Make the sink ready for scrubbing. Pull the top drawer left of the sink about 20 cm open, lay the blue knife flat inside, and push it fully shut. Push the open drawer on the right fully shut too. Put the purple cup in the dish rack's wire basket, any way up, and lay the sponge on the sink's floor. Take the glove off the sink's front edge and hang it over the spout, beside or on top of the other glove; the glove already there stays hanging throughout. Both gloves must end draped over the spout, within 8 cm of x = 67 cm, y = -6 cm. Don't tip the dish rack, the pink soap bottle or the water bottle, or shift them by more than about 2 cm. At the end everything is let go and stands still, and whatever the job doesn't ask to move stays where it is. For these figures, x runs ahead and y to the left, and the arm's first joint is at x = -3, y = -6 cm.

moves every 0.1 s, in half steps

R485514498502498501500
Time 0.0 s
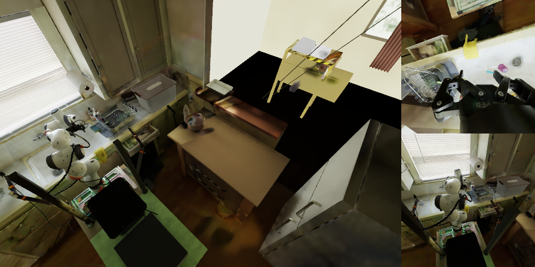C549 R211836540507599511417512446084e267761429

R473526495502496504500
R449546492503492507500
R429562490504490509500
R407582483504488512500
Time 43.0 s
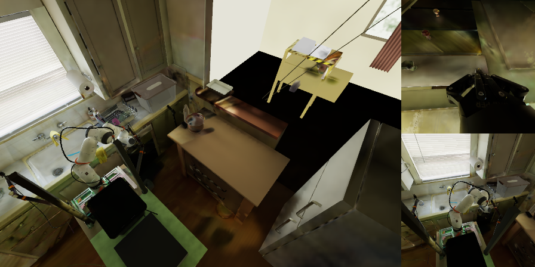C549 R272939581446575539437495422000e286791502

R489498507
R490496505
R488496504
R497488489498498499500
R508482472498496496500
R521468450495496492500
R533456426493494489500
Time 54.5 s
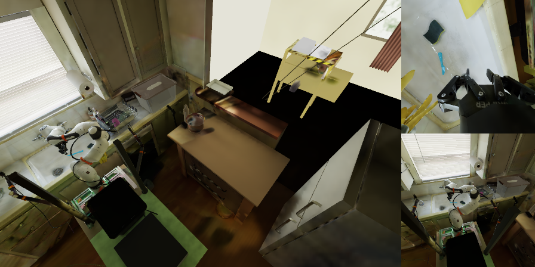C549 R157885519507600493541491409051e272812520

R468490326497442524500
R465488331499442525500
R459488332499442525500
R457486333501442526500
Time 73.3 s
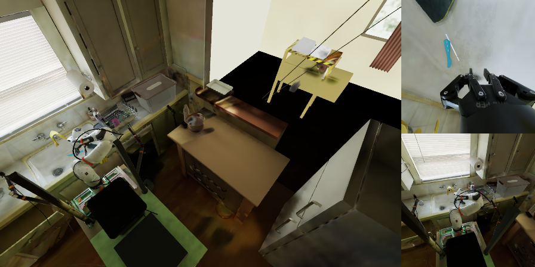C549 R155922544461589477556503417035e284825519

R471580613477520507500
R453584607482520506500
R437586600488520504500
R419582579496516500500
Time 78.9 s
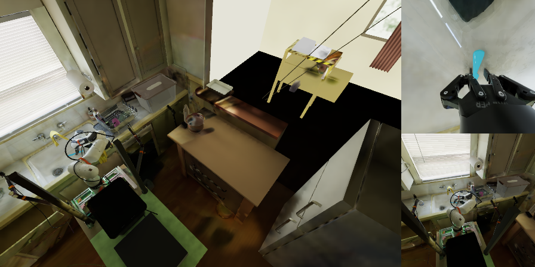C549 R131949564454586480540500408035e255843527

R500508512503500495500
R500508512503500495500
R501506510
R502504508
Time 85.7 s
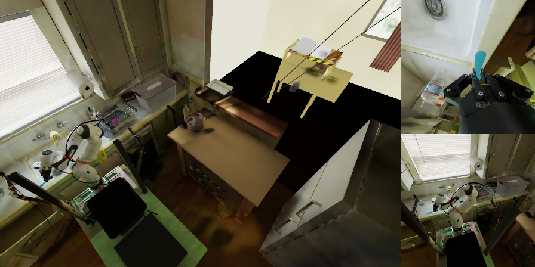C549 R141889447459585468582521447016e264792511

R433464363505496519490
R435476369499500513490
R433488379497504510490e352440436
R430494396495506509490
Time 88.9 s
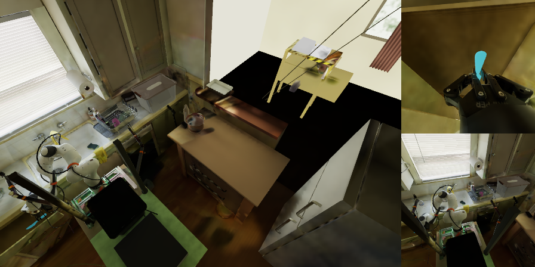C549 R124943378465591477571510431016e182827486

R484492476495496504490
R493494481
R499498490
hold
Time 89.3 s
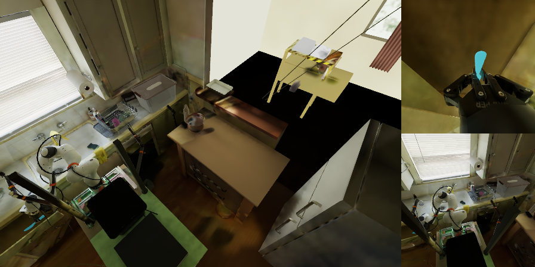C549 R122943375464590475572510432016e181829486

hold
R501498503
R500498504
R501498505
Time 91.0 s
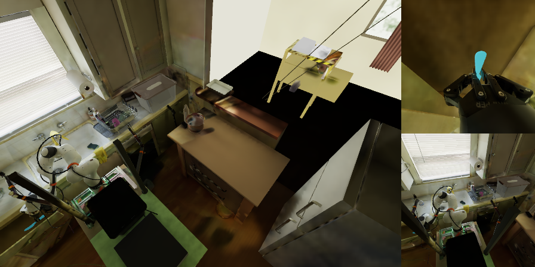C549 R122944375464590475572510432016e181830486

R501518498
R500518493
R499520490
R497522489
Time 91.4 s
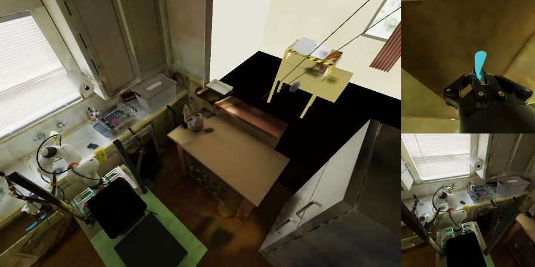C549 R123945377464590476573511433016e181830486

R497526486
R495522485
R493518484
R493514481497504498516
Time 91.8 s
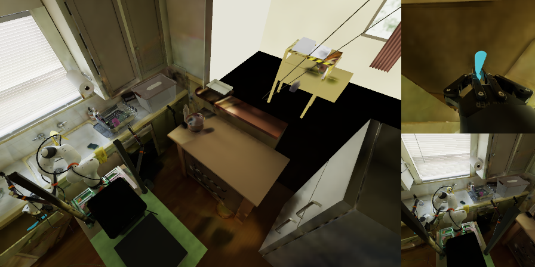C549 R123947377464590476573512433016e181831486

R491510480496504500516
R492510483497504498516
R494508487497504498509
R497504493
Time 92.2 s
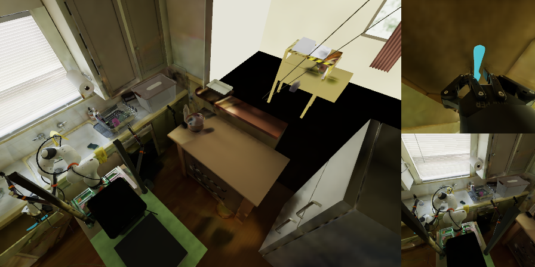C549 R122948375464590475573510432032e180833485

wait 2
R500498504
R501496505
R502496504
R502496504
R502496504
R502496504
R502496504
R502496504
R502496504
R502496504
R503496502
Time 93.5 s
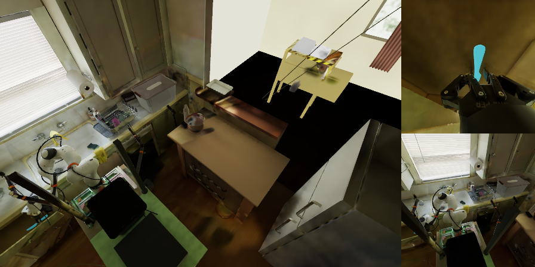C549 R122949375464590475572509431032e180834485

R503496502
R503496502
hold
hold
hold
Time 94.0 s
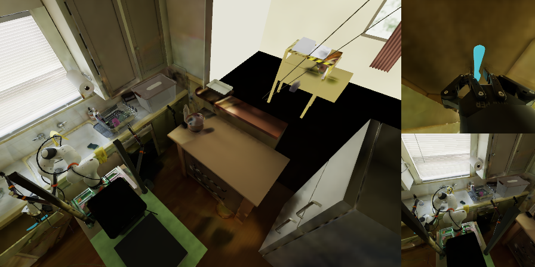C549 R122948375464590475572510432032e180833485

hold
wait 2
R500482500
R500462500
R501438503505494510500
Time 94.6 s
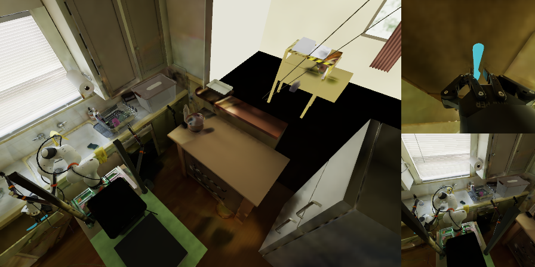C549 R122946374464590474572509431032e181831486

R501420510512488519500
R503408518521482531495
R502400524527480540495
R507406523528478543493e528408503
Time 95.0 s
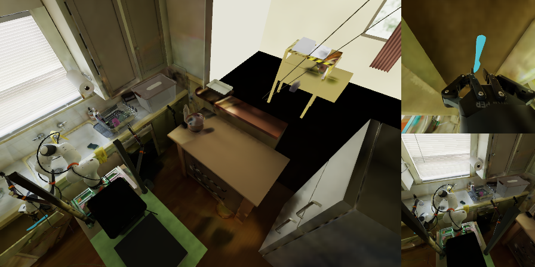C549 R123933374456586477576522438027e183822486

R511412521527480544500e528414501
R523426512525482539495
R532436505522482532500
R549448488523482528495
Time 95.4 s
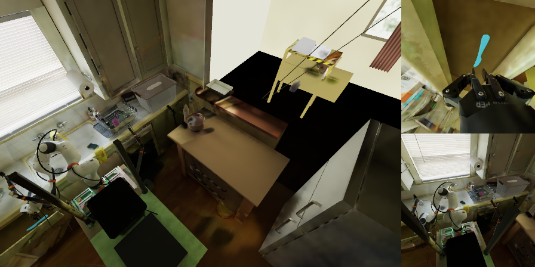C549 R128923375445581481577540450022e186812485

R561454476521482527500
R571462464522482525494
R576466455522480525500
R575468450521480527493e487462436
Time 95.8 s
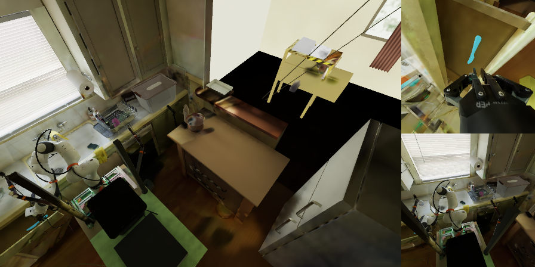C549 R142920370440579484578551463015e186805480

R572470448521480527500e486468431
R561482453519480526494
R550494456518480525500
R534518464518482525490
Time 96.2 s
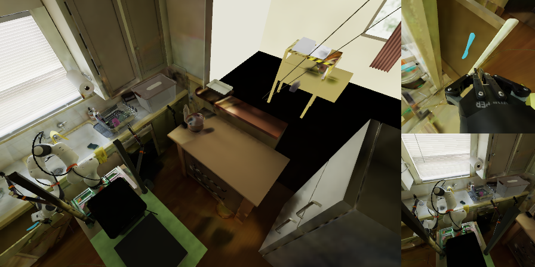C549 R154920365435575486576561478008e183802471

R519538469516482524492
R506560475514482523494
R496572479513482522500
R489570479510484518500
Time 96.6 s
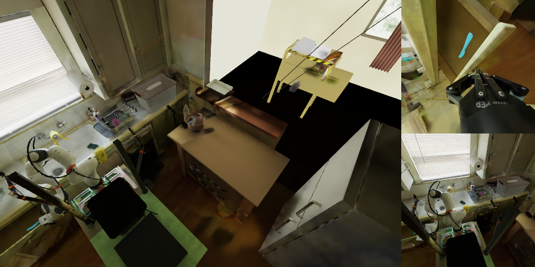C549 R159929364430570487571570492001e179804460

R485566475509486515500
R485552470504490512500
R488544467504492509500
R489530468499494506500
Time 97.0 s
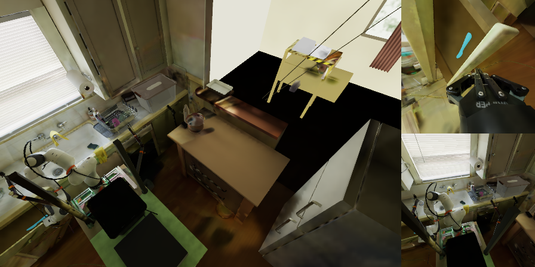C549 R158935364427567487568573499001e177807454

R490520470
R491512473
R490510475
R492510474
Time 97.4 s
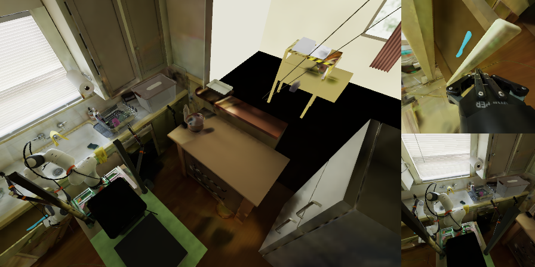C549 R158936363427566486567574499001e176809453

R495510478
R498510485
R499506490
R499502497
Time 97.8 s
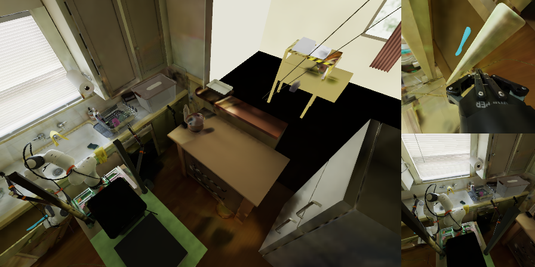C549 R157938361426566484567574498001e175812453

hold
R498496503
R498496503
R498496503
R498496503
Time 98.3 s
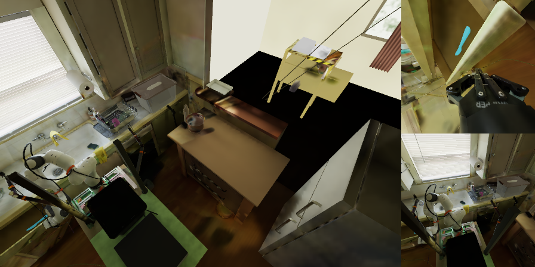C549 R157938361426566484567574498001e175812453

R498496503
R498496503
R498496503
R498496503
R498496503
R501496503
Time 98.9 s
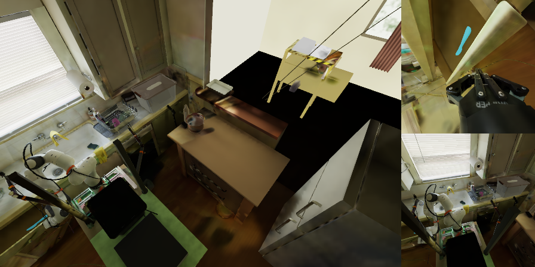C549 R157938361426566485567575499001e175812453

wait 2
R503500502
R504500500
R504500500
R492500514507500500500
R477500526513498501500
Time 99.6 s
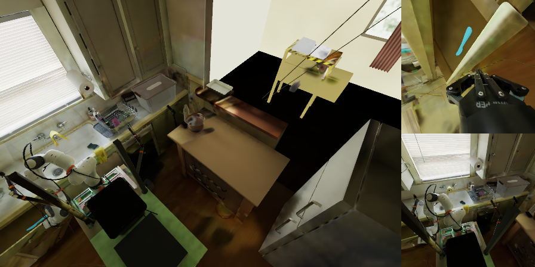C549 R156937361426565485566575500001e175811453

R462500540518498501500
R450502547522496502500
R442502553525496501500
R430504561529496502500
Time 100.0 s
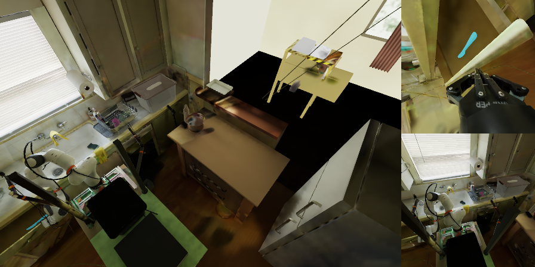C549 R152937366425565488565576509001e176809455

R416504573533498504500
R407502579535498505500
R403502582535498505500
R404500580535498505500
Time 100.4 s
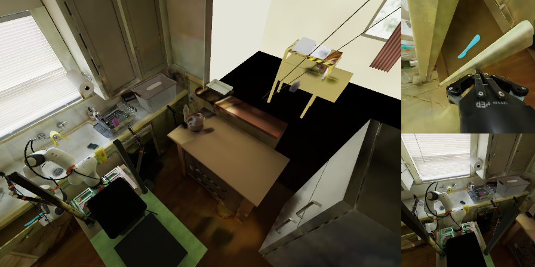C549 R142937375424565496562575523001e178805456

R407500579533498504500
R408500578533498504500
R410500574534498502500
R410500574534496502500
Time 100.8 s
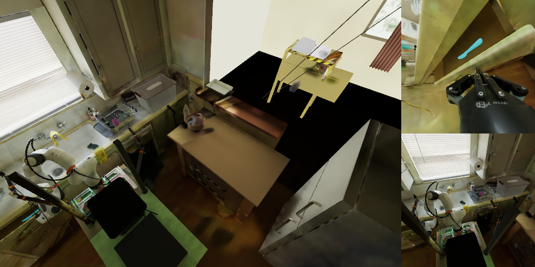C549 R131937385422563504560571537001e179802456

R416500568531498503500
R422500563528498503500
R433500553524498503500e500502504
R441502543521498501500e498504503
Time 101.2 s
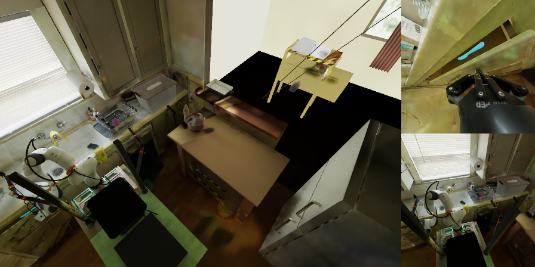C549 R122937393421560510557567547001e180801457

R447502538519498500500
R449504537518498501500
R453504535516500500500
R455504531513500501500
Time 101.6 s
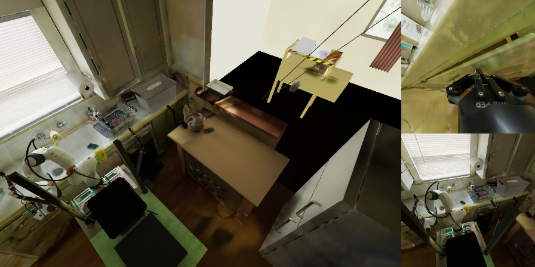C549 R117937398420558514556564553001e180802458

R465504523510500499500
R473504517505502499500
R473504517
R473504517
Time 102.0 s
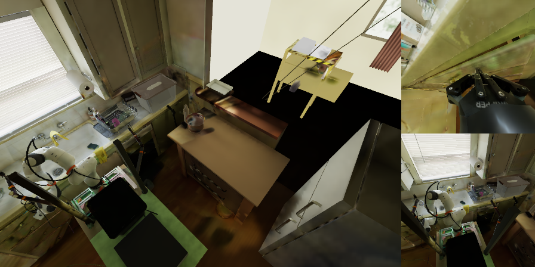C549 R116937398420558514555563555001e180802458

R473504517
R473504517
R473504517
R473504517
R489504507498506496500
R504504498491510492500
R525502485482514487500
R546500474474518482500
R562486475467520477500
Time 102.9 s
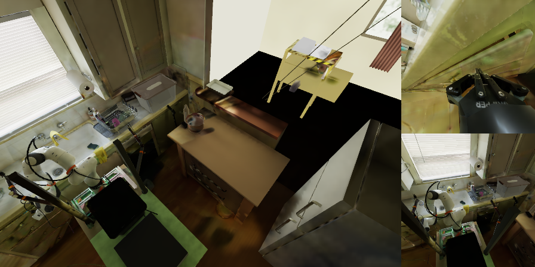C549 R119937396424563514561563548001e181800459

R573472484463520475500
R575454499462520474514
R577438512462522474500e565430566
R576430518463522475500e577424566
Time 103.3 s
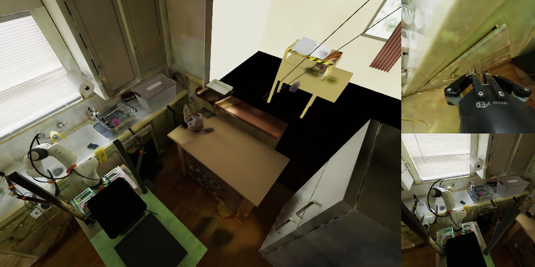C549 R128931394434574508572562531014e187794466

R576426521463522475495
R571430522465522476494
R563432524466522479500
R551438524469520481500
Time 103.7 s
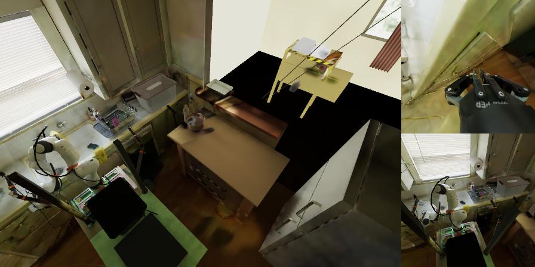C549 R138921397444583499582556514009e198785475

R543442526473520483500
R535444531475522483500
R530442535477526484500e584446512
R523440542483532482506e588438490
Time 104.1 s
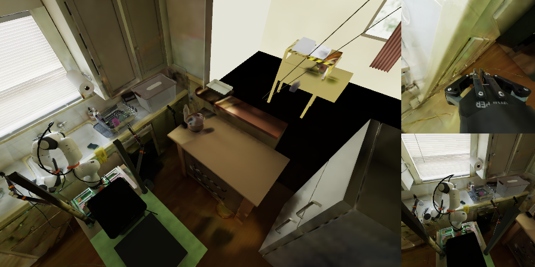C549 R143915401451587494587549501009e208779479

R521440550490536482506
R512442557495538481506
R506444562499538483500
R498448569500536484500
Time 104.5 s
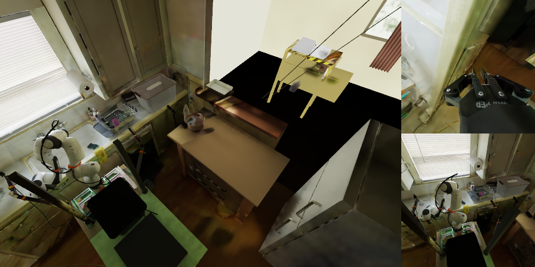C549 R147907410461592500590538479017e222770477

R493452573500536484500
R491450581499538483505
R487446586498542480505
R485440589495544478507
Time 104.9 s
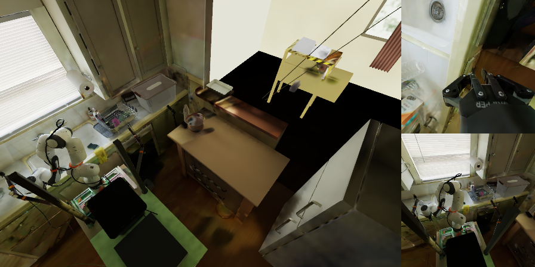C549 R148902423472595510587530461022e232767478

R486434588492546479500
R485428587490548478505
R484424588489548479500
R485424589487548478505
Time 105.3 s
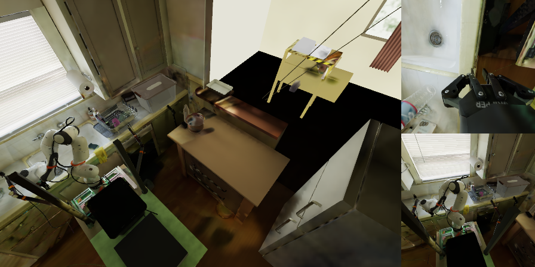C549 R149896438487598514578519440027e239770486

R489426592490550478500
R497428601489554479506
R504426613491556480500
R518428628490560489508
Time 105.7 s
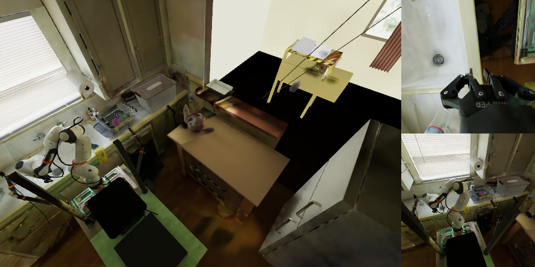C549 R151890454503599514561510421034e247772492

R530428643489562498500
R548436649490566505508
R558442650489566507500
R570450646489566510507
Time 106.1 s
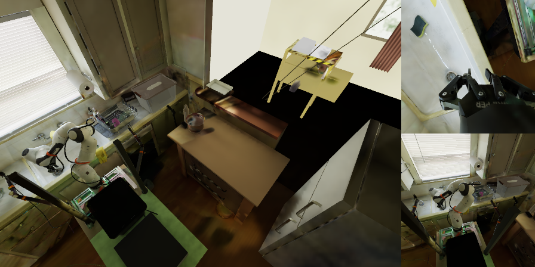C549 R159884477508599511534508406043e263776495

R577454643491566511500
R583458640493566512508
R585460641495566511505
R594466637497566512508
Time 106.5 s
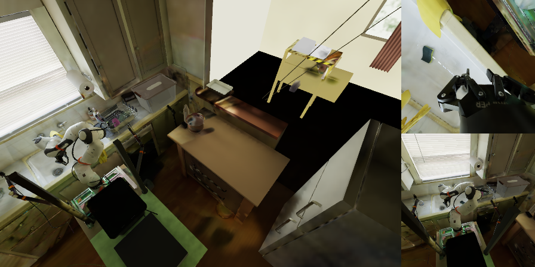C549 R173881498509599505502505400051e282781493

R601472634497566512505
R613480623499568513508
R622486614499568513505
R632496602501568514507
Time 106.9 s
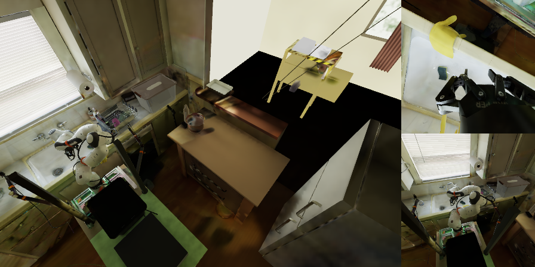C549 R191880517508600502470505405060e299786485

R639502592501568514500
R634506579501564514510
R628508571501560514507
R611512560502554513506
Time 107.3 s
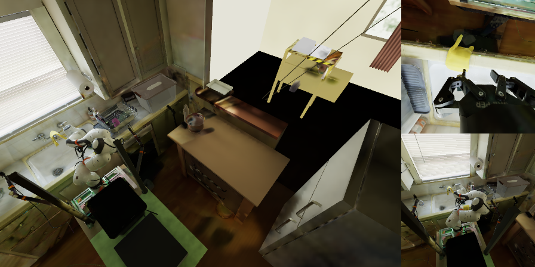C549 R210883527505600501445503417071e311791473

R596514554502550513500
R572530546503538511500
R554544542504528509500
R530552535504516509500e524538498
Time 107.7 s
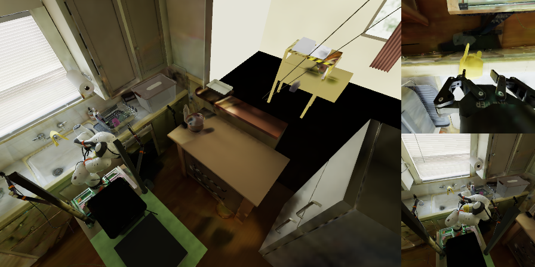C549 R225890533503600499429502429071e318795465

R513554529502510508500e519534511
R502542524504508509500
R495530523505506508500
R491514523505506508500
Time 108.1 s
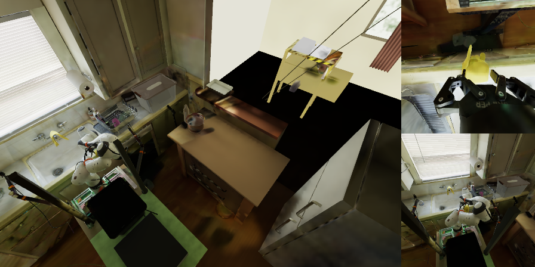C549 R228897534503600499428501431071e319798465

R489502522505504508500
R486496522505504508500
R486494522503504507500
R486494522503504507500
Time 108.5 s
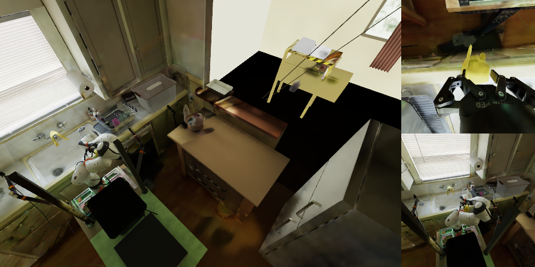C549 R228898534502600499428501431071e319798466

R489494522503504507500
R492494521504504505500
R496494518502504504500
R497496512
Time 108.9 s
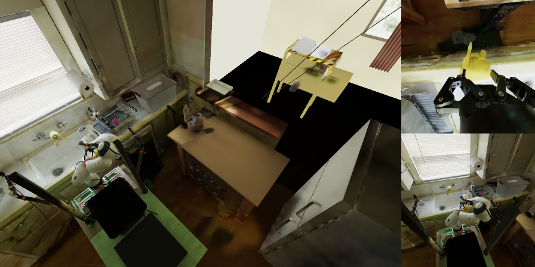C549 R227898536500600501427500432071e320799466

R498496508
hold
hold
hold
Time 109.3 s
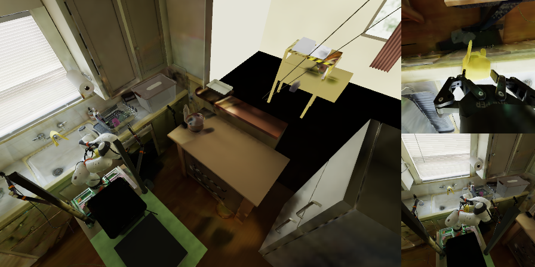C549 R226897537499600501427500432071e320800467

R504502498
R504502498
R504502498
R504500498
R504500498
R504500498
R504500498
R504500498
R504500498
R504500498
R504500498
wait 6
R500504500
R500510500
R500512500
R500518500
R499524502
R496522502
